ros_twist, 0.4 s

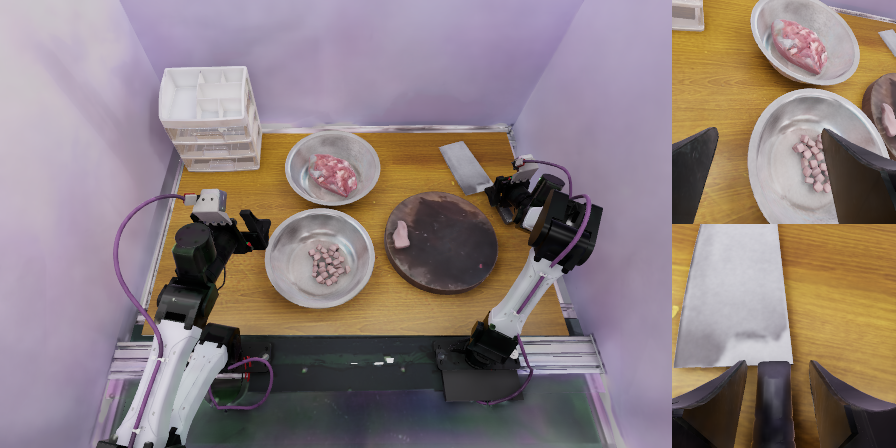R 492 -458 32, 91 21 -35, 23 -97 2, 50. L 251 236 247, 94 -25 -25, -17 -94 30, 86. Camera -169 45 965, 50 -1 -87, -1 -100 0

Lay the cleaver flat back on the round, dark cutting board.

right_twist: {linear: {x: 0.000, y: -0.001, z: -0.002}, angular: {x: -0.01, y: -0.01, z: 0.00}}
right_gripper: {position: 0.050}
left_twist: {linear: {x: 0.000, y: 0.000, z: 0.000}, angular: {x: 0.00, y: 0.00, z: 0.00}}
left_gripper: {position: 0.086}
